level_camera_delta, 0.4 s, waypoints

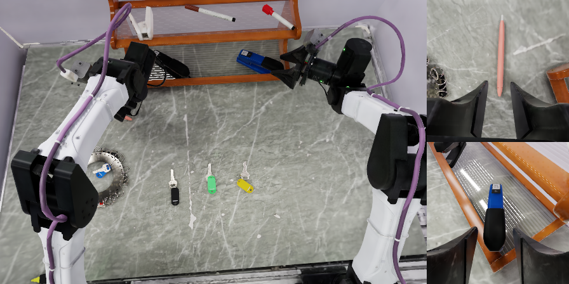R 187 675 459, -86 14 48, 47 -11 88, 54. L -275 680 326, -67 71 22, 33 1 95, 36. Camera 748, -1 95 31, 100 1 0

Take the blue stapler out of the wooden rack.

R496504504500501500500 L501500501500501499501
